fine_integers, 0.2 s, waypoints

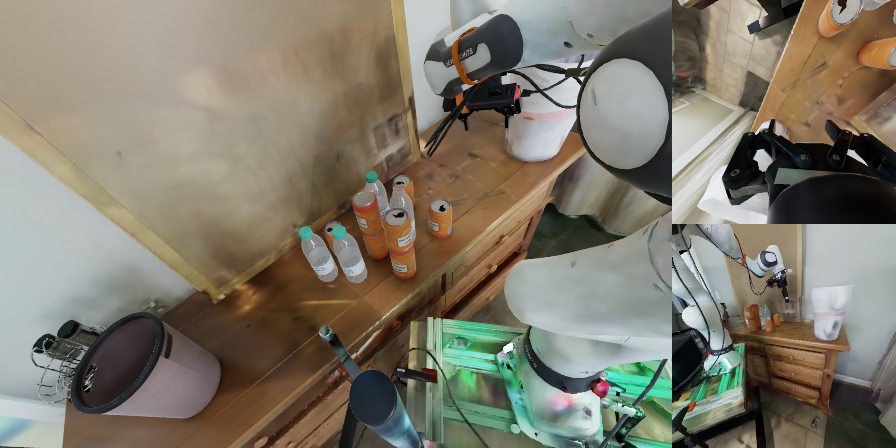R 105 -483 249, -18 -15 -97, 95 -28 -13, 87. Camera 229 228 725, 34 -60 -73, -94 -21 -27
10463,-48259,24928,24737,18767,-3698,8740

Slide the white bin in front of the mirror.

9279,-49991,33784,23006,20552,-3086,8740
